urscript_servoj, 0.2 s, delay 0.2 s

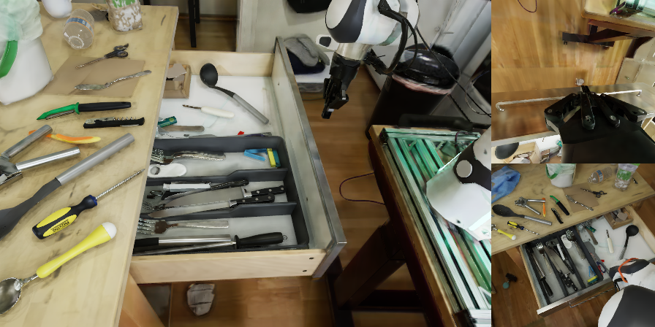R joints -57 12 6 -154 29 159 -84, 247 -284 143, 11 18 -98, -9 98 17, 0. Camera 501 367 666, -4 -65 -76, -100 -1 6
servoj([-0.9942, 0.2097, 0.1006, -2.6829, 0.5047, 2.7740, -1.4681])
rq_move(255)

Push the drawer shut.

servoj([-1.0076, 0.3624, 0.1339, -2.5885, 0.5765, 2.8534, -1.5197])
rq_move(254)
